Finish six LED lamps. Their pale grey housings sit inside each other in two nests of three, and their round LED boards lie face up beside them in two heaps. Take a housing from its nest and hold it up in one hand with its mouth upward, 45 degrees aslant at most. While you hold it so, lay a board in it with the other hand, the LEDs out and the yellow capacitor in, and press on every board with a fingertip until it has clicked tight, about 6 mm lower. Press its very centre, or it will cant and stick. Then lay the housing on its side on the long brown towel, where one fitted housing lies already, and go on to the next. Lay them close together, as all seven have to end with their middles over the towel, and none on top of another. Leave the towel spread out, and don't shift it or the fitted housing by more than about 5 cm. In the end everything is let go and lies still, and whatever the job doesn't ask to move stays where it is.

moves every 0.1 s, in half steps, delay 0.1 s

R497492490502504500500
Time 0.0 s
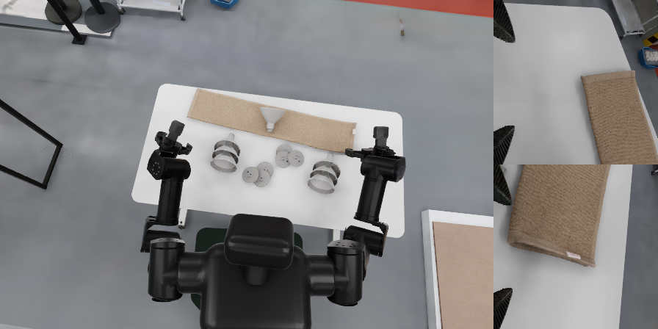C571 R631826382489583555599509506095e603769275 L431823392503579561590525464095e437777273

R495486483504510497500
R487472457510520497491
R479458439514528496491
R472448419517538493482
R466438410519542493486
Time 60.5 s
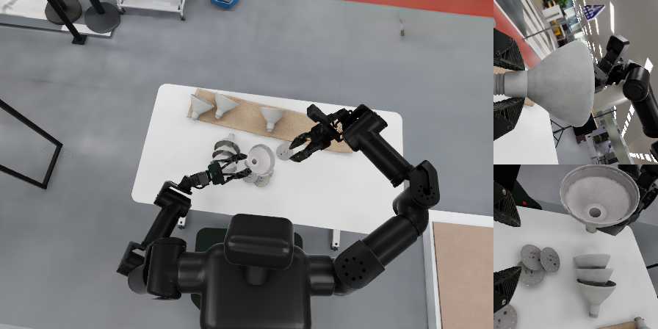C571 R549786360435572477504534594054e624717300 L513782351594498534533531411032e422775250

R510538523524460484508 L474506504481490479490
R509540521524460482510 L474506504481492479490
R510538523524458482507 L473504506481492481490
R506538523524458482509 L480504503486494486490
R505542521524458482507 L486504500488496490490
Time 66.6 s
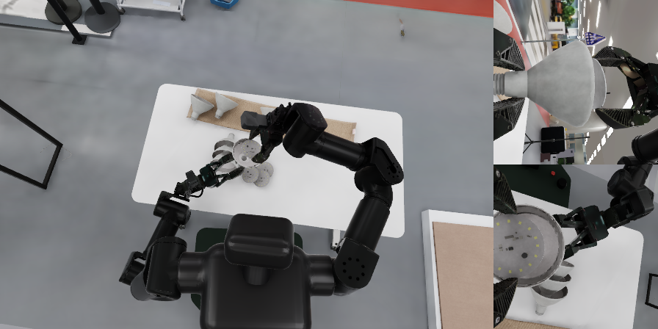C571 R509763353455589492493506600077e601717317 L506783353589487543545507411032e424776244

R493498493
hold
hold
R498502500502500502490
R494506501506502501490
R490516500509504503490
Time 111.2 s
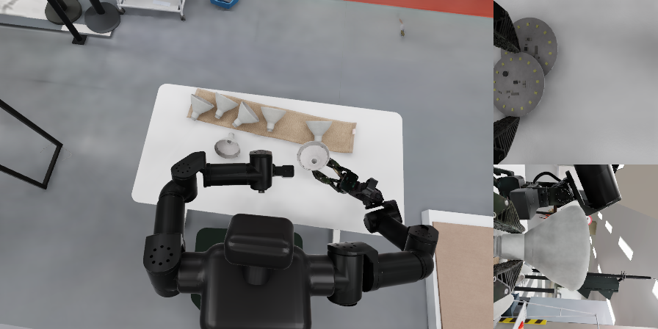C571 R571782350414486549550493586033e636741262 L526838348506599511499511401076e458744317

hold
L500490498
L498476498
L496444499
L494418503
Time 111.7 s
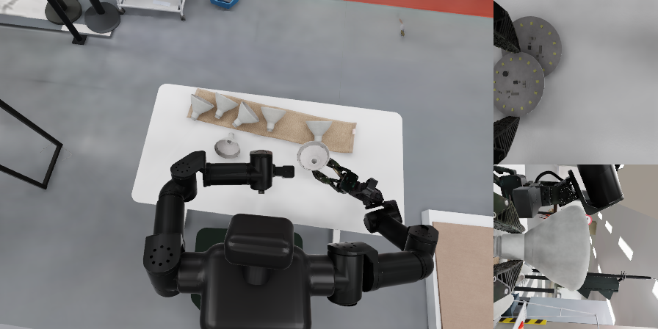C571 R571782350414486549550493586033e636741262 L525832347506599510499510401076e455739319

L486394504500506498490
L474384504497510496490
L463376512498510498490
L461374508498512498490e445384525
L459372508498514498490e442374515
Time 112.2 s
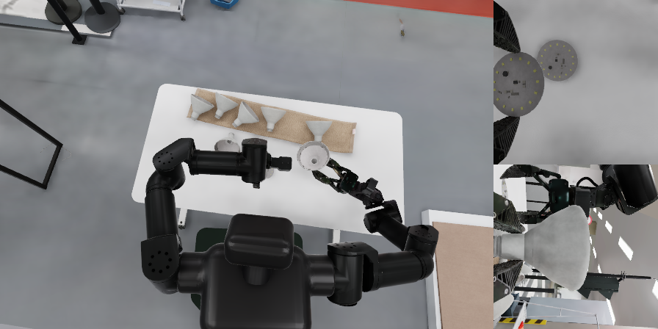C571 R571782350414486549550493586033e636741262 L517803346508600504490505401076e445721322

L455374511498512498490
R486500502 L456376507500512498490
R474500502 L456376507500512498490
R452500501 L475374508498514498490e462380473
R436498504 L492374513498514498490e479388471
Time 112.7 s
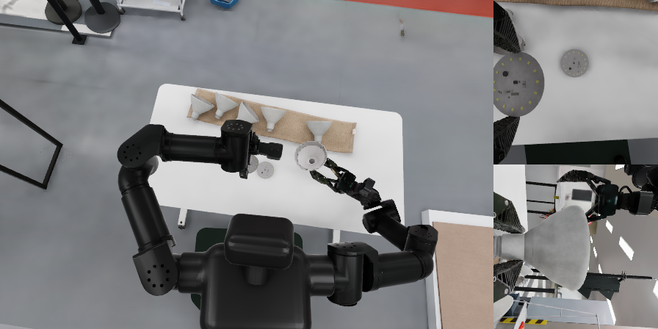C571 R567783350414487550551493586033e636741262 L509776346510599499479501402076e437698322

R428498503 L546410521498512498490
R430496503 L592450531500508498490
R432496502 L606486520498506498490
R430496503 L596496520500502498490
R430496503 L569500512
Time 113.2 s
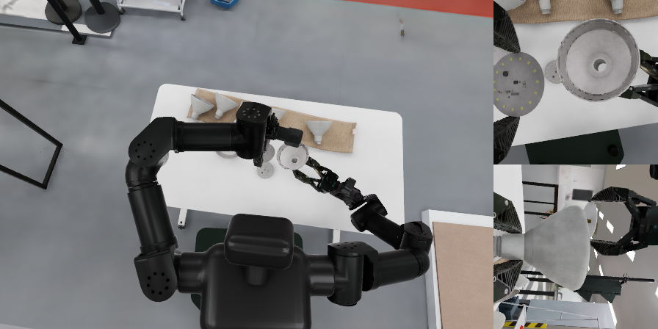C571 R547783351414487549551493586033e634744265 L530764351511599496471499404076e449686322

R430496503 L544498508
R446496502 L519496507
R458494502 L506498501
R480496503e493512497
R492496501e497508494
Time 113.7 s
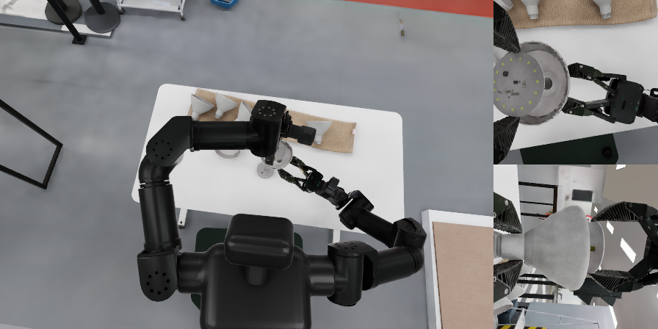C571 R537782351414486549550493586033e632747266 L533764352511599496471499404076e456686323

hold
hold
hold
hold
hold
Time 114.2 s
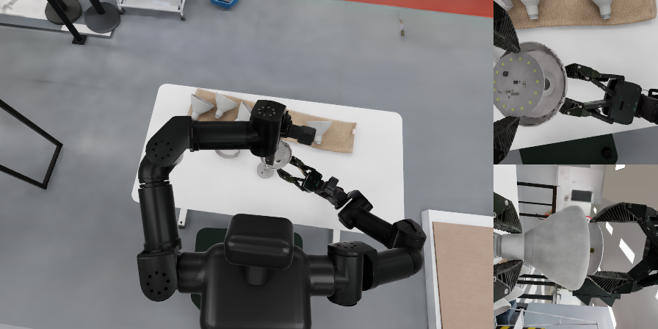C571 R537782351414486549550493586033e631747265 L533763352512599496472500404076e456686323

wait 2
L504506499502500500490
L508512499
L511522492504500499490
L513526492504498499490
L511524490
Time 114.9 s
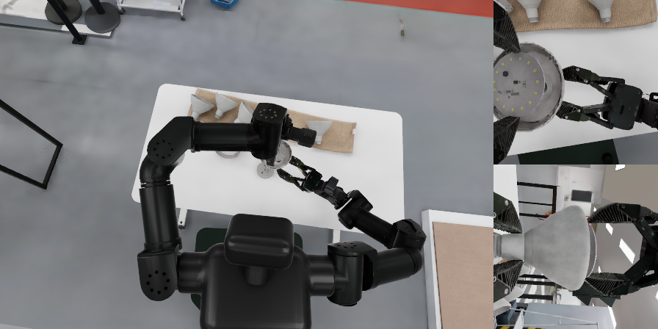C571 R537782351414486549550493586033e631748265 L535767352512599500472503404076e457688323

L509518493
L506508497500500498514
L504502497500500498509
L502498498500500500507
hold
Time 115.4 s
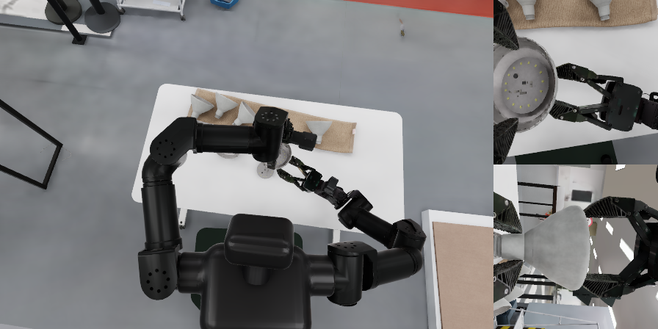C571 R537782351414486549550493586033e631748265 L536769351512599500473503404084e457690324

hold
hold
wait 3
L498492500
L496484501
L491470505497500492485
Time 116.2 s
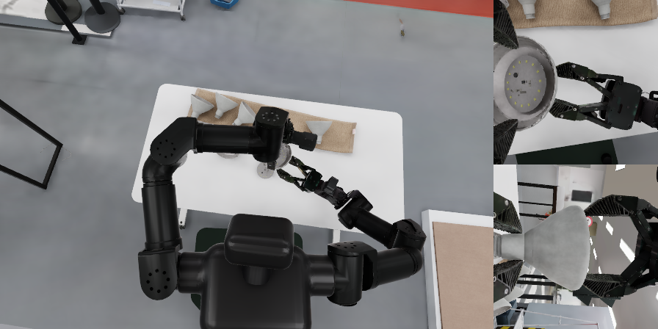C571 R537782351414486549550493586033e631748265 L535768351512599499472502404084e455690324

L487460508492502485485
L484460513489500479470
L485464508488502477476
L487476506491502483478
L493486505495500491488
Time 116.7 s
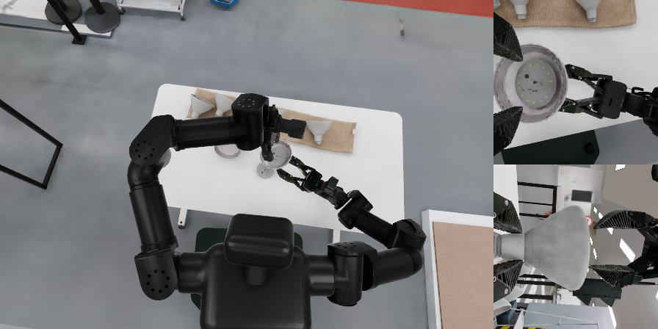C571 R537782351414486549550493586033e631748265 L532759353527596490471498404052e446689323

L498496500497500496494
hold
hold
hold
hold
L504510499500500498476
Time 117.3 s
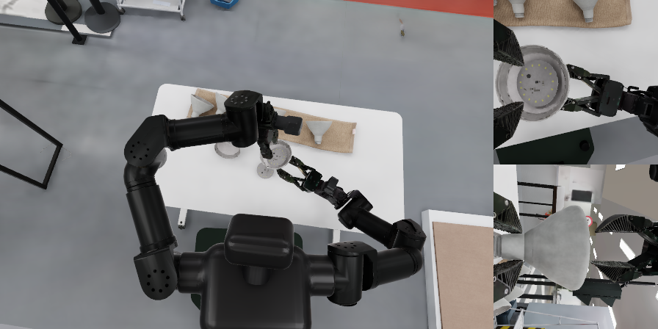C571 R537782351414486549550493586033e631748265 L532759352528595489471498404047e443691323

L508520499500500498476
L510534497500500498460
L514540496500500498471
L513542492498502500483
L511538494
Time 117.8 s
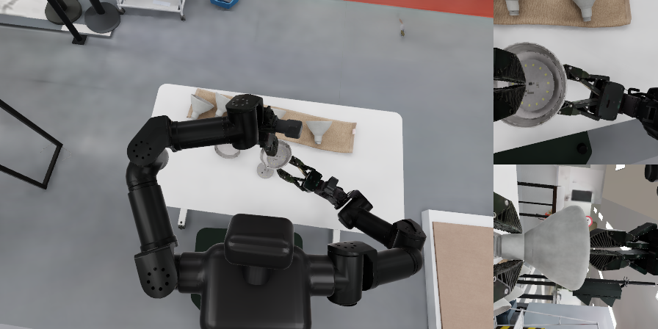C571 R537782351414486549550493586033e631748265 L535766351530595488471498404000e444694324

L508532499
L506528499
L504524499
L502524500
L502524500
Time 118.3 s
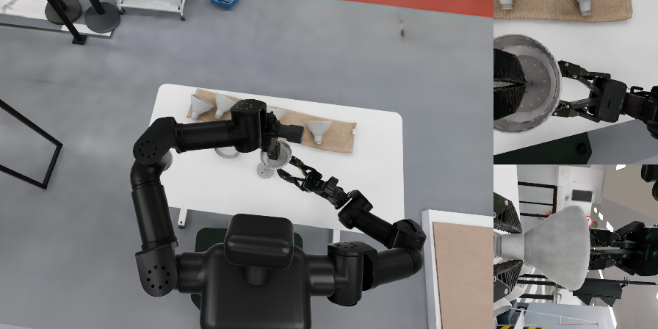C571 R537783351414487549550493586033e631748265 L536772351530595488471498404000e446698325

R498496500 L504524499
R496492501 L504524497e505524503
R496488499 L501524496e503522504
R493486497 L501518494
R493482497 L501514494
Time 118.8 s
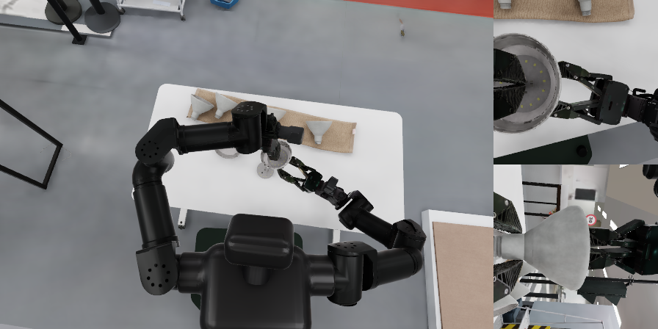C571 R538785352414489550551494586033e631748265 L537774351530595489471498404000e446700325

R494480499 L497504496
R494480499 L495496497
R494480499 L488470500500500502514
R494486499 L483450505500500500505
R500500502 L479440509500498500530
R504518501 L479436511502498500527
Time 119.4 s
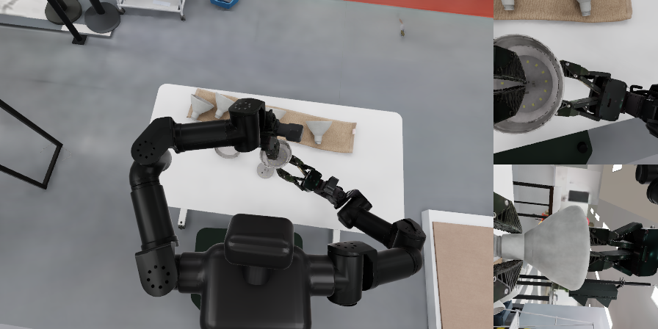C571 R536780351414484548550492586033e631748266 L534766351530595488471497404009e444696324

R506518501 L487450508502500500535
R504512499 L491468505500500500522
R504508499 L494488503500500502513
R502506500 L497496505500498502505
R502504500 Le500508502
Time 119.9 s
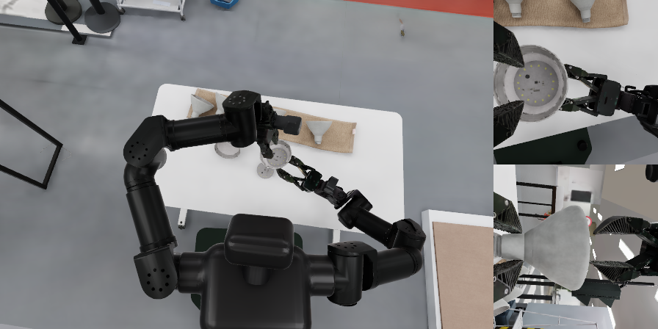C571 R537782351414486549550493586033e631748266 L532758352530595489471498404044e442692323

Le498508502
hold
hold
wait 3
R505502509495502497490 L488504498501496496500
R511506519493506495490 L475508496503492493500
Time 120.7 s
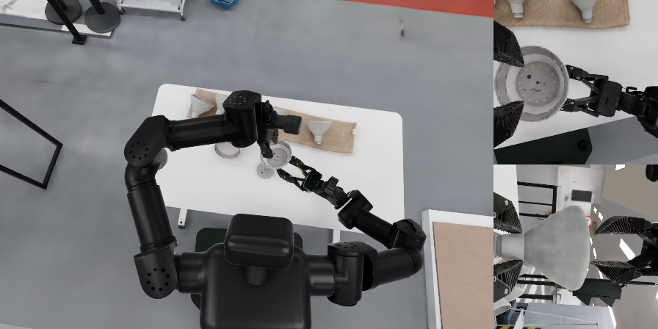C571 R538783352414488550551494586033e633745265 L530759353531595490473499404044e436696321

R525506543486512488490 L442514493506482487500
R534512562479518481490 L421520488509474480500
R547510580476524475490 L398536493510466474500
R550510588473526472490 L392548496512464472500
R552508591471526470490 L390564511511462476496
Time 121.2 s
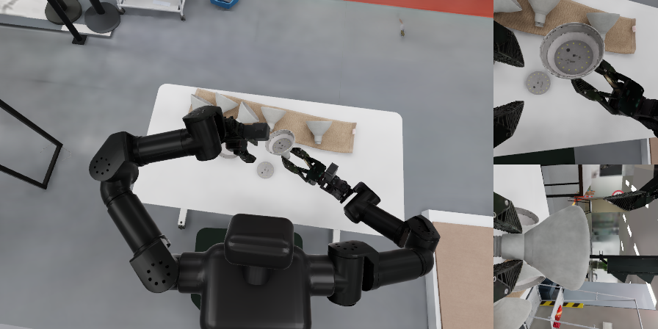C571 R549791370427520565567502574033e636737268 L507767354549586512502513401044e411709308

R551504593471526472490 L402570523511462478500
R548516592473524472490 L410578534511462480500e419564395
R546530592473524472490 L411582538511462480500e436552398
R534558580476522477490 L411586542511464482500
R524576567481520481490e457548553 L409586542509464482500
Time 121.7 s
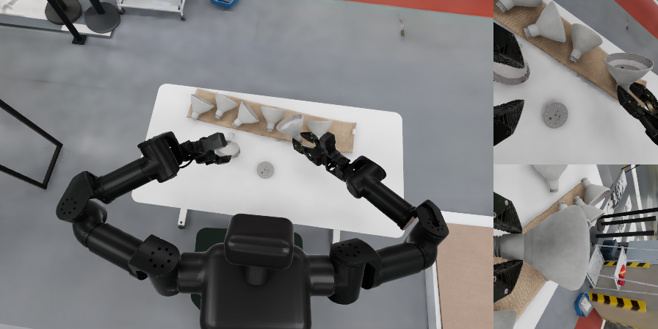C571 R561802389450551570581501558033e635734275 L487784363555574537534521408041e392722286

R515602544483514484490e452558544 L412590544509462482500
R507604531486512490490 L410598544509460482500
R504592516491508493490 L441596537507464481500
R499570508495504497490 L467596533507468483500
R499548504 L493570521506480487500
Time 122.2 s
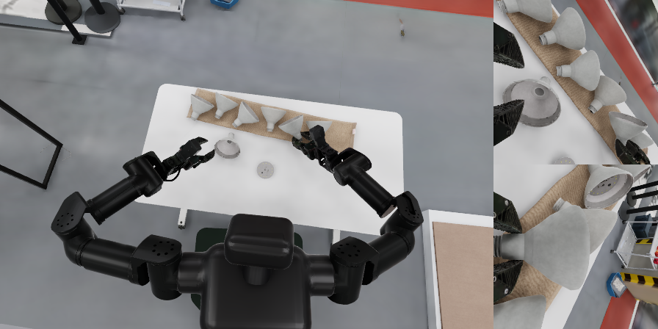C571 R565825397462563568587498550033e626744284 L471805376551559562565521427041e388728274

R496534501 L502550510503488491500
R496514501 L501518508501494496500
R498506498 L500510498
hold
hold
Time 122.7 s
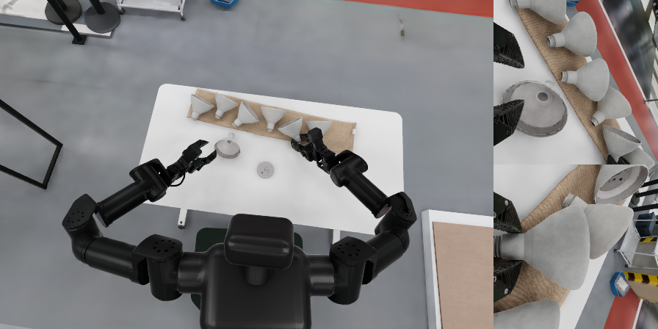C571 R564829397462563568587499550033e623747284 L471811377550557565569519431041e391734276

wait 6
R500500500500500500514 L503504506
R500500500500500500513 L506510511
R500500500500500500512 L520524525
R500500502500500500505 L526536537
R502488498 L530538536500502500492
R503476495 L527534534500500500492
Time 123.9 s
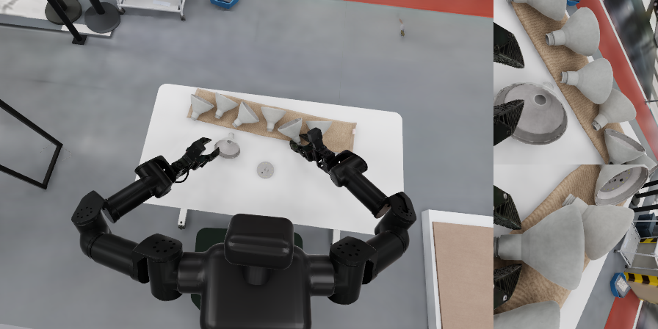C571 R564829396462563567587499550045e624745284 L475818384550557565569519430040e395739280

R511450490 L522522527500500500491
R514430488 L517514518500500500495
R517408477510490500500 L505506509500500502467
R515398467518482501500 L505502503500502500468
R523398454523476503500 L502500502502502500478
